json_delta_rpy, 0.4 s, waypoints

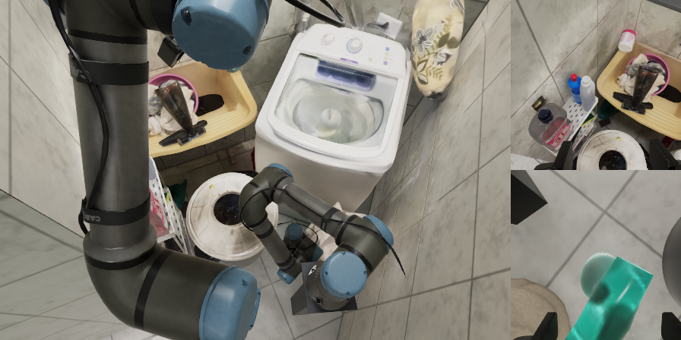R 251 -156 270, -7 5 -100, 55 83 0, 88. L 324 125 1521, 37 48 -79, 80 -60 1, 68. Camera -132 25 1874, 49 -3 -87, -7 -100 -1

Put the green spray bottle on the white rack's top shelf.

{"right": {"position": {"x": -0.4, "y": -0.4, "z": -5.7}, "rotation": {"roll": -0.2, "pitch": 0.0, "yaw": 0.0}}, "left": {"position": {"x": 0.0, "y": 0.0, "z": -0.1}, "rotation": {"roll": -0.1, "pitch": 0.0, "yaw": 0.0}, "grip": 0.77}}
